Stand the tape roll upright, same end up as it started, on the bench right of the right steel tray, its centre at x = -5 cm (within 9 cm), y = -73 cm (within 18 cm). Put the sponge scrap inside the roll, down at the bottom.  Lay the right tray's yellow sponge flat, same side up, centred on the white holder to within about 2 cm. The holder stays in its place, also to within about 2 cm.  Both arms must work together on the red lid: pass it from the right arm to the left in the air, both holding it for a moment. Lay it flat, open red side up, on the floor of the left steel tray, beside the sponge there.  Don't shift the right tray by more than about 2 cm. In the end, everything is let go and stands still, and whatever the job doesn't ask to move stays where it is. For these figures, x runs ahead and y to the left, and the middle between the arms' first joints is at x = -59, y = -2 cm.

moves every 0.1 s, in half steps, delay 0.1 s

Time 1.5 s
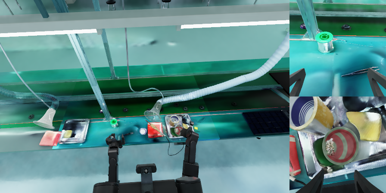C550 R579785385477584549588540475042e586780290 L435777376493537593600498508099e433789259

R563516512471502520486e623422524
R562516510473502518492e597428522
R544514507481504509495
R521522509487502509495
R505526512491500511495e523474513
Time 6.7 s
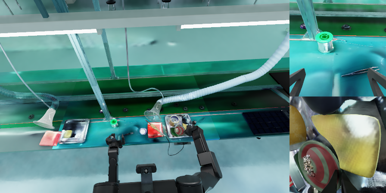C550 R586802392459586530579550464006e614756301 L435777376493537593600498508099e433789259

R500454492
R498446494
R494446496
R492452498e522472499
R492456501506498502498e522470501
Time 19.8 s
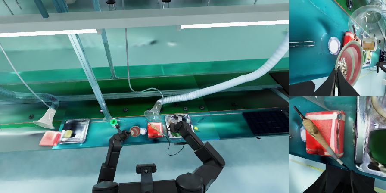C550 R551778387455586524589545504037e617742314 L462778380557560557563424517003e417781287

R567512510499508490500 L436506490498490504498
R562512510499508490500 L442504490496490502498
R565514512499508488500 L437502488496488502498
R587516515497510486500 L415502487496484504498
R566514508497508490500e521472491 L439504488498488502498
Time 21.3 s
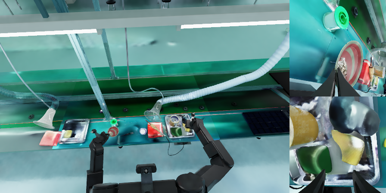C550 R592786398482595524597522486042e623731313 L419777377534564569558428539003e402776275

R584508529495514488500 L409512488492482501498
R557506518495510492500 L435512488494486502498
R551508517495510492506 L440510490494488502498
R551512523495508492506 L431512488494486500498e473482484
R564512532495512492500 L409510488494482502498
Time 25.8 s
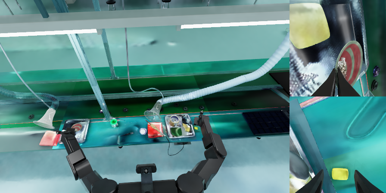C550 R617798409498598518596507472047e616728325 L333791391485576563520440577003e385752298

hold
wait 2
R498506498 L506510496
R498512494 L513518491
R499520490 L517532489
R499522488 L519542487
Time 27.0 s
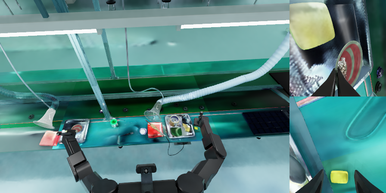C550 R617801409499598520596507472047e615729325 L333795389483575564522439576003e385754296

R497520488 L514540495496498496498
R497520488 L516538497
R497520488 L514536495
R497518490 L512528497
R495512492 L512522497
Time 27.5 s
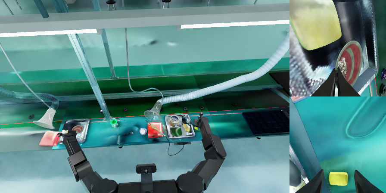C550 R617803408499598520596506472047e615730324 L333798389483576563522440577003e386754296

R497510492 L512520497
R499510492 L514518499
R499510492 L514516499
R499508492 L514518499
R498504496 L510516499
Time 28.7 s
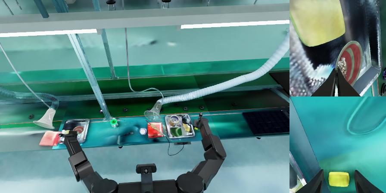C550 R617805406499598518596506472041e615731324 L335801389484576563521440577004e387755296

R502500500500500500465 L500502498500500500522
R502500500500502500478 L500500500500500500518
R502498500500502500485 L502494504
R502498500500500500487 L500492506
R502498500500500500487 L502494506
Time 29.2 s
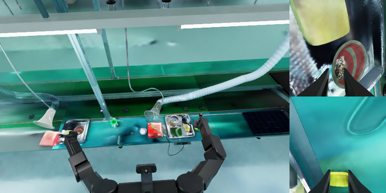C550 R617805406499598518596507472026e615731324 L335802388484577562520441578023e387756295

R500500500500500500487 L502494506
R510492501 L504486496
R518486501 L505476484
R524470503 L506450470
R534458502 L505440454
R538454506 L500436460504502506500
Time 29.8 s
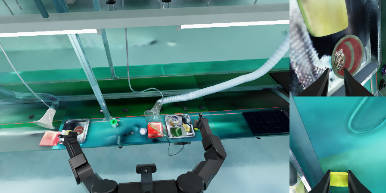C550 R619802406498599517596507473026e616730324 L339796382487577562518441578023e387758291

R527462510 L494440472504502506500
R516476505 L487448477502500506500
R512480505 L489462479502500506500
R514478505 L491472479
R514478507 L491484483
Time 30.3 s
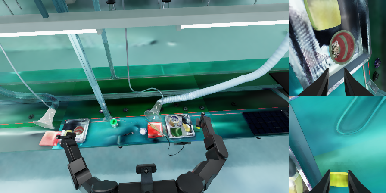C550 R621799406498599517596506473026e617728323 L340788379486576563519439577023e386760286

R512482505 L489482485
R510484505 L491480485
R510486505 L489478481
R512486505 L489478481
R508488504 L489480483
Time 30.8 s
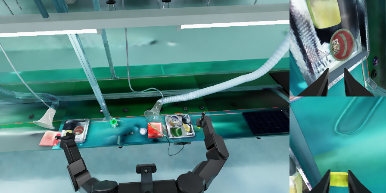C550 R622798406498598518596506473026e618728323 L340785377486576563519439577023e385760284

R504494502 L489486487
L489490489
L489494489
L489494491
L487494491
L487494491
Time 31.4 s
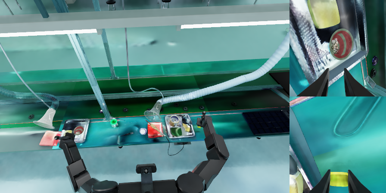C550 R622797406499598518596507472026e618727323 L340784376486576564520439577023e385760283

L491496491
L496500496
hold
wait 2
R512498497504502496490
R524496494506504494490
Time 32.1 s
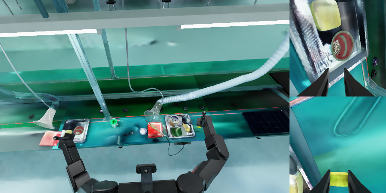C550 R623797407499598519596506472026e619727322 L339784375485576563520440577023e384759282

R545498483511508491490
R558504476513510487490
R556518469511508487490
R546520477509504489490
R531522484506504492490
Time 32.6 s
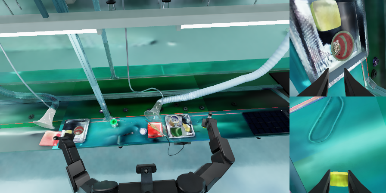C550 R636795404510595531594502465026e623726316 L339783375485576563520440577023e384759282

R515518489
R509524491
R506530496
R506536496
R502534496
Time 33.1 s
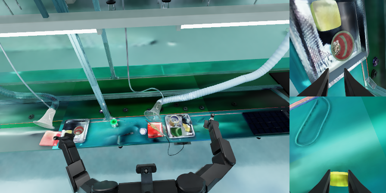C550 R642797403513593533593501463026e624727315 L339783375485576563520440577023e384759282

R488530501
R486530501
R490530501
R492532500
R490530499
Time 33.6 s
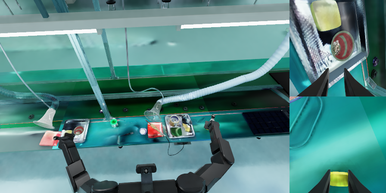C550 R642801403512594533593501462026e623728316 L339783375485576563520440577023e384759282

R488524499
R486518501
R484518501
R482518501
R482518501
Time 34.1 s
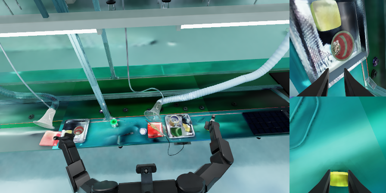C550 R643802403513594533593501462026e622728316 L339783375485576563520440577023e384759282

R486512501
R496506500
R500504496
R500504496
R498504498
R500504498
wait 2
R500502498500500498522
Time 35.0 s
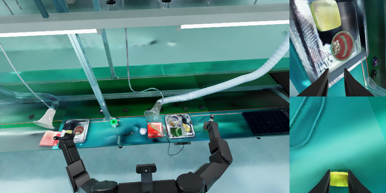C550 R641803404512594533593501463026e621729317 L339783375485576563520440577023e384759282

R500502500500500498522
R498500500500498500517
hold
hold
hold
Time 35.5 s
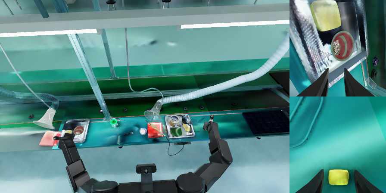C550 R641804403513594532593500463046e621729317 L339783375485576563520440577023e384759282

hold
R500484506500500500515
R499472512500500500515
R499462514500500500512
R501450520504500500505
R487434521504498498509
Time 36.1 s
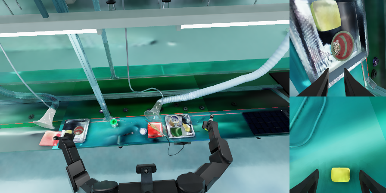C550 R639799405511595531593501464065e622727317 L339783375485576563520440577023e384759282

R479422515502500498507
R461422514504496498509
R447434511506496498506
R436448506504494498500
R456464503504494498500
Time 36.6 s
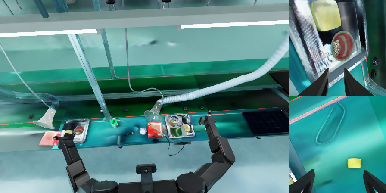C550 R628787407512594531593500464075e623725316 L339783375485576563520440577023e384759282

R458468503502494498506
R454470501500498498506
R435466508e494508506
R449470513504494500500e494508506
R435476518506494504505
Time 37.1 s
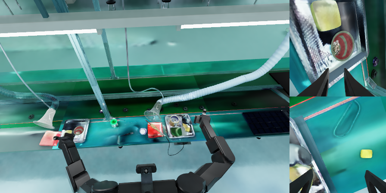C550 R618782407513594531594498466080e623725317 L339783375485576563520440577023e384759282

R429480516502496502505
R415478519502494502500
R433480520504494502500
R439482518504494500506
R439482516502498498506
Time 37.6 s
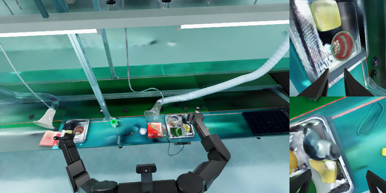C550 R604780409512594531594499466086e618727322 L339783375485576563520440577023e384759282

R416480523502494502500
R429482522504492502500
R441484518502494500505
R441484516502498500505
R420480525
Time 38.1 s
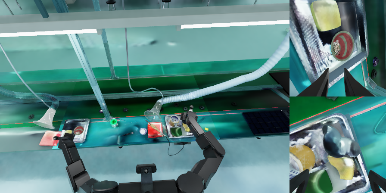C550 R587777413511594532595499468093e612728329 L339783375485576563520440577023e384759282

R433486518502494502500e472484534
R439486518502494500505e474480532
R445482519502498496505
R433482522502496500500
R439490516
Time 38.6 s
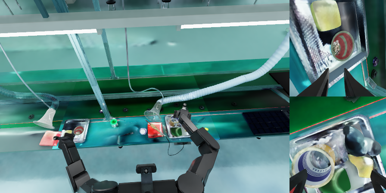C550 R570775417509594533596501472098e605727336 L339783375485576563520440577023e384759282

R471506516
R491516517
R491522517e479496517
R485520515e481494515
R493512512
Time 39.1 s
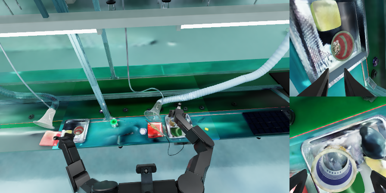C550 R567780419509594532596501472098e600728340 L339783375485576563520440577023e384759282

R499502514
R501504510
R501508510
R501512508
R501512508
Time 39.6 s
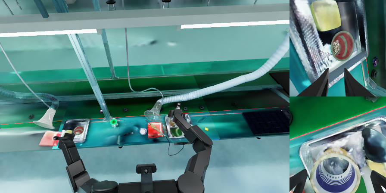C550 R567782422510594533596500472098e598728341 L339783375485576563520440577023e384759282

R502506506
R500504502
hold
R496502500
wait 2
R492506498
R486508495
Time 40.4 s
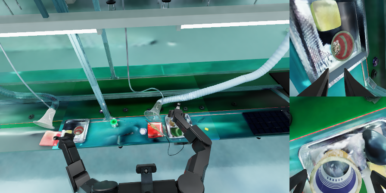C550 R566783422510594533596500472098e597729341 L339783375485576563520440577023e384759282

R489518491
R491524487
R497528486
R495526488
R493518492
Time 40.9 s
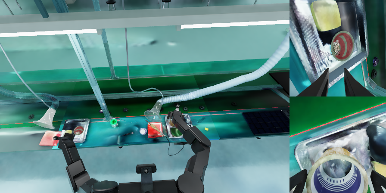C550 R566788420511594533596499471098e596731340 L339783375485576563520440577023e384759282

R491516491
R490508495500498502479
R492502496500498502479
R496498498500500500488
R496498498500500500489
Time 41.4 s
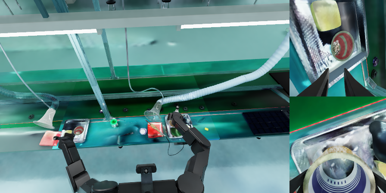C550 R565790419510594533596499471088e596733340 L339783375485576563520440577023e384759282

R496498500502498500489
R496498500
R496486498
R498472498
R498444500
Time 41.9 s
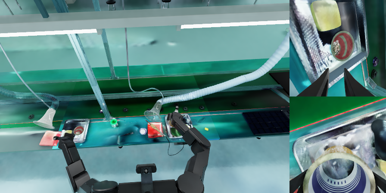C550 R563790418509594532596500472088e596732340 L339783375485576563520440577023e384759282

R500424502
R507402510506500498490
R513402509506502498490
R514424507506500496490
R512442505506500496490
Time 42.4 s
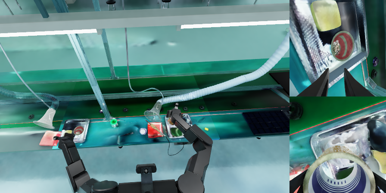C550 R560773417508595531596501473088e598725342 L339783375485576563520440577023e384759282

R512466503
R516478505e510476501
R518486505e510480501
R520484505
R522484507
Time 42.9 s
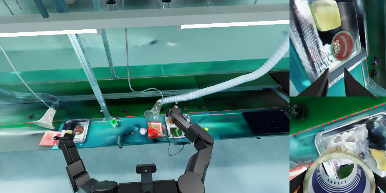C550 R560772416508595531596501473088e599722342 L339783375485576563520440577023e384759282

R520482507
R516488505
R506492504
hold
hold
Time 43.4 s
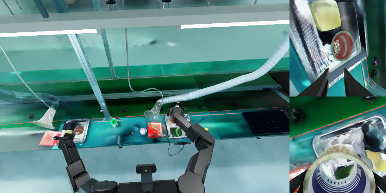C550 R562769417509594533596501472088e601721341 L339783375485576563520440577023e384759282

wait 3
R514500497
R530502494
R557504488498504500490
R571510482496506500490
R551508487
R549510485e531488478
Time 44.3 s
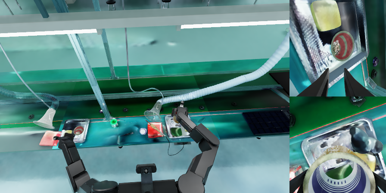C550 R575768416511594533595500469088e608718336 L339783375485576563520440577023e384759282

R551516481498502502490e534488472
R581512479498504498490
R559506486
R551508485498506500490
R553514485
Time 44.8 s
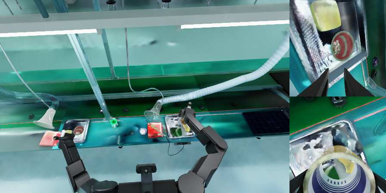C550 R587768414512594533595499468088e615716331 L339783375485576563520440577023e384759282

R571516480496504502490
R565512482496508500490
R563510484498508500490
R561512486
R579514479496506502490
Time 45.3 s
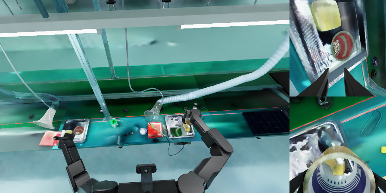C550 R599769411511594533595500468088e620715325 L339783375485576563520440577023e384759282

R569514482496510500490
R563512484496508500490
R559514486498504502490
R579514481498508500490
R569514480496510500490
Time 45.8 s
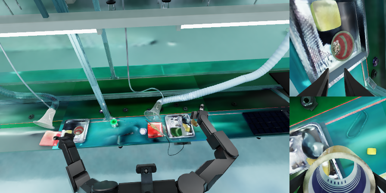C550 R615769408513594532594499465088e624713320 L339783375485576563520440577023e384759282

R563514480496508502490
R561516484
R581516479498508500490
R567514480496510498490
R557526482496508500490
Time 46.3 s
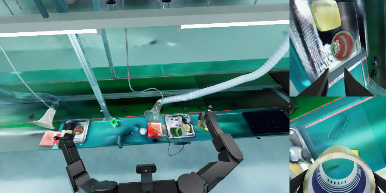C550 R631770405515594530592498461088e627712315 L339783375485576563520440577023e384759282

R553540485
R551538481496506502490
R541546481496510500490
R525552490
R509566491
